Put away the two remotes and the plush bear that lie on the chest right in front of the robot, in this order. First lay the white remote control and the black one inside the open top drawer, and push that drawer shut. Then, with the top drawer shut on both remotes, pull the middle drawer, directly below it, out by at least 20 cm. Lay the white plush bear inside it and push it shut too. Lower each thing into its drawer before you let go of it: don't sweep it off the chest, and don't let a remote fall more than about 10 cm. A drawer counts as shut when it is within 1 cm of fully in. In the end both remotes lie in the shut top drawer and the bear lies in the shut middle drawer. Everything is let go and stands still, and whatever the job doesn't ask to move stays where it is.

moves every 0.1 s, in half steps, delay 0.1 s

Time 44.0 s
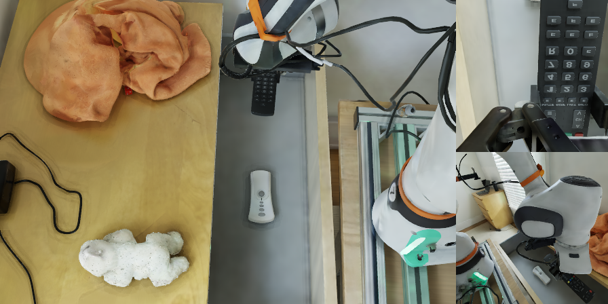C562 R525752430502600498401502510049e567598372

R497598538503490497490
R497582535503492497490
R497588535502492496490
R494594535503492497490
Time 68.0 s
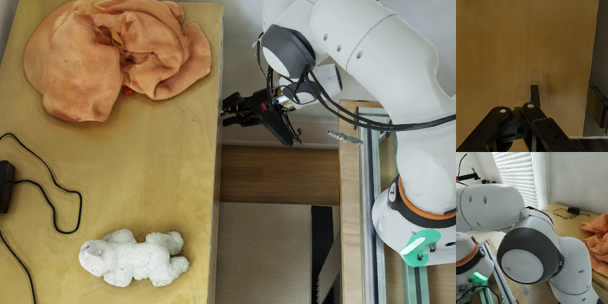C562 R498836458414551496449414500049e544691416

R556528511494494481500
R576526509491494476500
R592526509492492470500e518486516
R610526508489492458500e509472513
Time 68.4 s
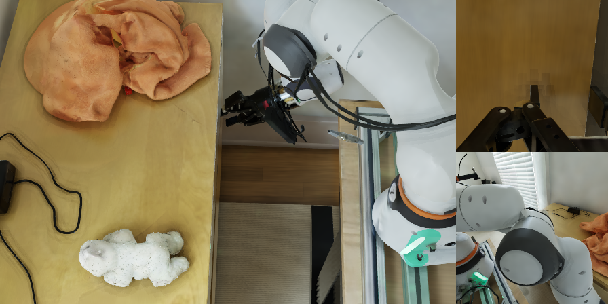C562 R501836458416553492447415500049e545691417

R620524507487492450500
R630522506486492443500
R636522506486492437500
R637522505486490431500
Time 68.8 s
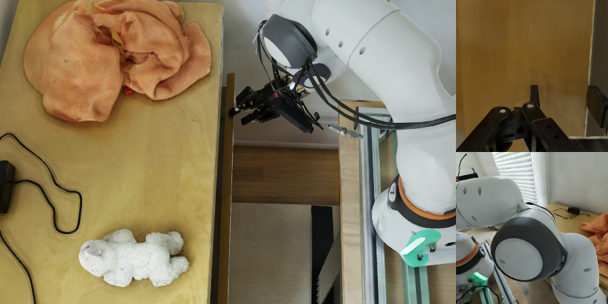C562 R512835458426565483434425502050e544686417

R637522505488490430500
R637522505489490432500
R639522504489490434500
R641524504493494442500e486504488
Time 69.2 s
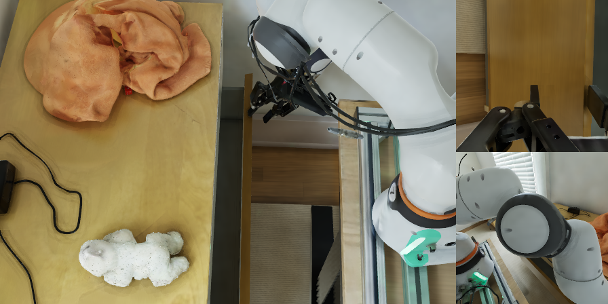C562 R526834458446580474417445503049e539681415

R646526503498496448500e496506496
R626528505501498459500
R629528505503498462500
R631528505503498462500
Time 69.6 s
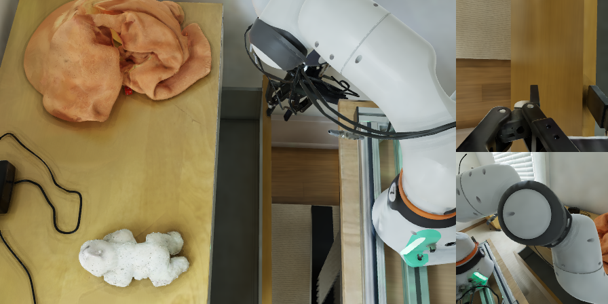C562 R540833457461587470408461503050e537679413

R614530504505498463500
R612530504504498466500
R607530505504496466500e508520506
R605528505504496469500
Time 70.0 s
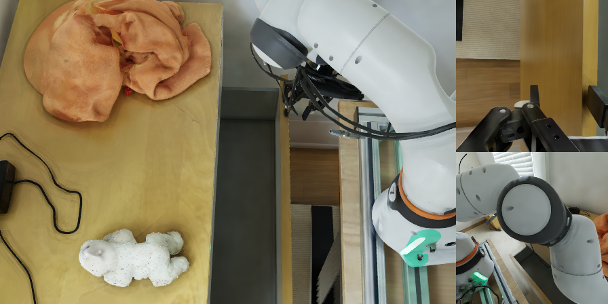C562 R552832457470590470405469504050e537678413

R603528506503496470500
R578508505503498476500
R555488507502498482500
R531468507502498485500
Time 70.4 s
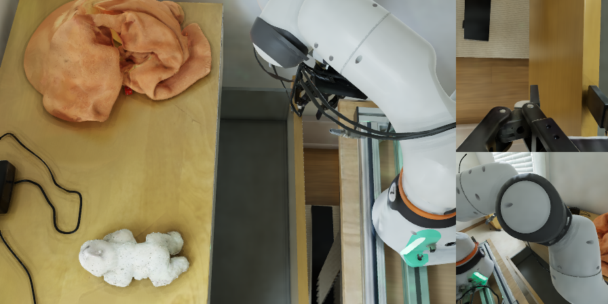C562 R561832457477593470403477503049e537677413

R511448506503498489500
R476420506502498482517
R447400505504498472517
R422384503505498461536
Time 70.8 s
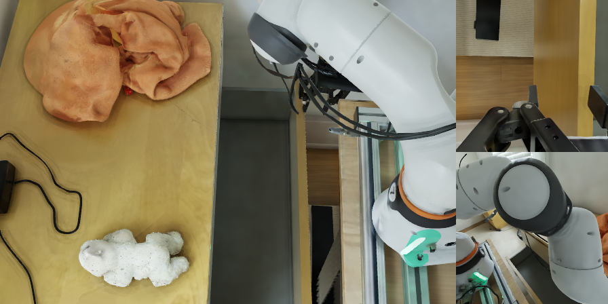C562 R562825458482594471402482504057e534672411

R405376497508496452526
R431410495507496464519
R463446495507498475509
R500480500505500487500
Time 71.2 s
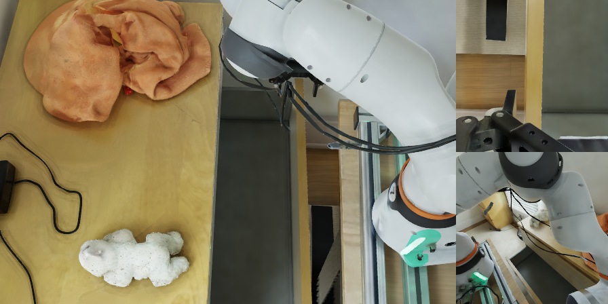C562 R548809457499596472400499502088e524662397

R525498510503500492500
R527500518
R516500521
R505502517
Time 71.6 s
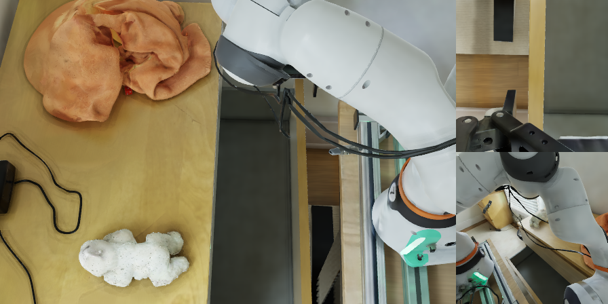C562 R550808456503596473400503503088e522660394

R492502512
R487502506
R487504501
R492502500
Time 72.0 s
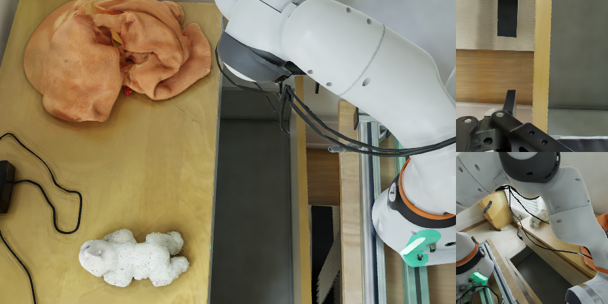C562 R550807458504597474400504502088e523660395

R497502497
hold
hold
hold
hold
